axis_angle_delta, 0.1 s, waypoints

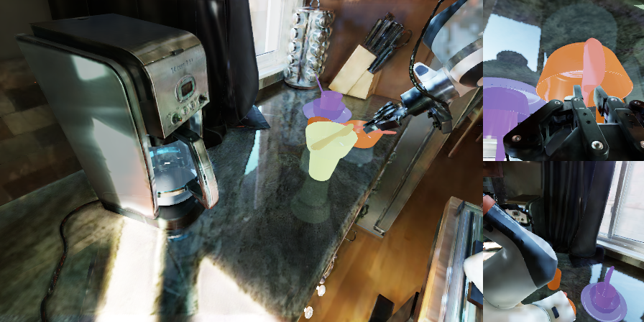R 387 -227 57, 62 23 -75, -35 94 0, 17. Camera 256 535 420, 52 -60 -61, -75 -66 1

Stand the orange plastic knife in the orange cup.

position: 0.0 0.1 4.2; rotation: -0.28 0.95 -0.11 7.8; gripper: 0.0
